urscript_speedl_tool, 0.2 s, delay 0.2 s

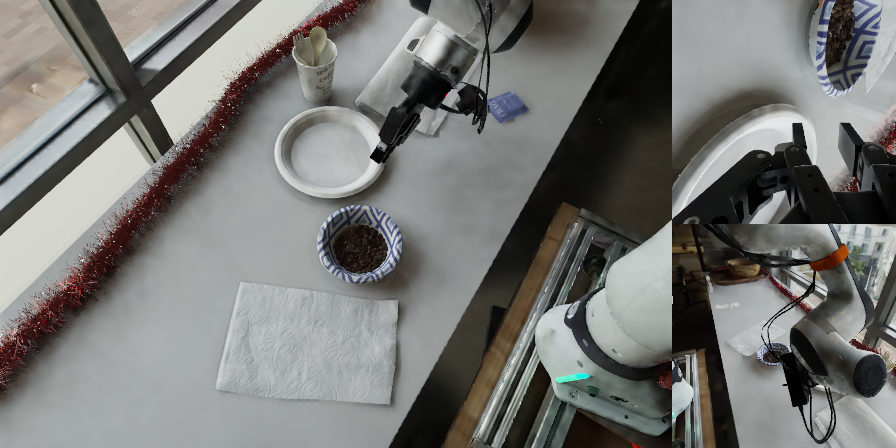R 75 664 473, -52 66 -54, -37 -75 -56, 30. Camera 750, -1 89 45, 100 1 0

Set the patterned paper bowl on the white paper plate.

speedl(in_tool([0.056, -0.001, 0.030, -0.15, 0.03, 0.07]), a=5)
rq_move(168)
